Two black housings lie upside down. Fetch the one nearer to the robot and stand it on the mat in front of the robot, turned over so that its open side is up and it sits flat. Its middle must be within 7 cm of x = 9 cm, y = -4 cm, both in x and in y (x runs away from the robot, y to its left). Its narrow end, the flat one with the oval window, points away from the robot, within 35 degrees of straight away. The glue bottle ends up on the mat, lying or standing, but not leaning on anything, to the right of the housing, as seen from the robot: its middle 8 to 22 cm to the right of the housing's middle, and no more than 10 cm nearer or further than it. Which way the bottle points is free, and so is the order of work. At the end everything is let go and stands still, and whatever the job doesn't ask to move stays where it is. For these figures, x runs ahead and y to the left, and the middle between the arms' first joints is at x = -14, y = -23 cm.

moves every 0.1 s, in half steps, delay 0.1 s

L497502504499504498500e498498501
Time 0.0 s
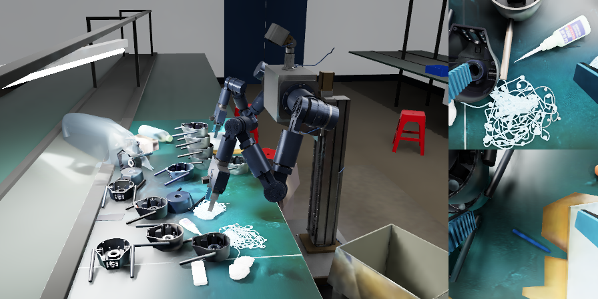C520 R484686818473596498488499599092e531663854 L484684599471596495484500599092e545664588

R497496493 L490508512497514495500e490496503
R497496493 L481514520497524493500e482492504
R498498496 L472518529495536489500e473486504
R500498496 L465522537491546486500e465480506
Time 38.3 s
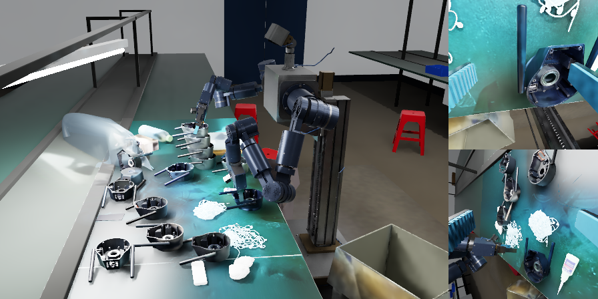C520 R466644716477556420483578560092e491623844 L514692643511595529476474593086e544662584

L492490497
hold
hold
hold
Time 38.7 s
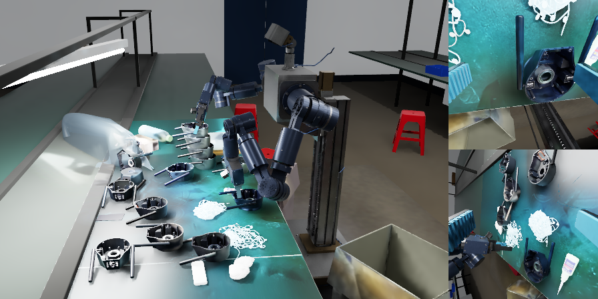C520 R466644716477556420483578560092e491623844 L512689642511595529476474594091e540657581

hold
hold
hold
hold
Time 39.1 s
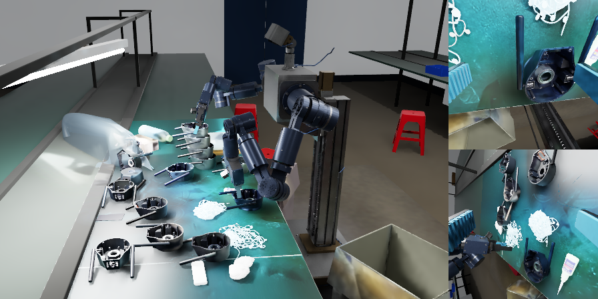C520 R466644716477556420483578560092e491623844 L512689642511595529476474594091e540657581

hold
hold
hold
hold
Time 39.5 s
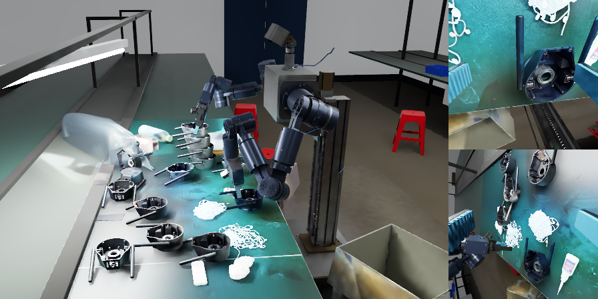C520 R466644716477556420483578560092e491623844 L512689642511595529476474594091e540657581

hold
hold
hold
hold
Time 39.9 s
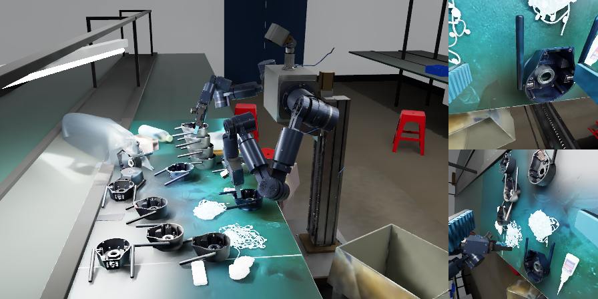C520 R466644716477556420483578560092e491623844 L512689642511595529476474594091e540657581

done
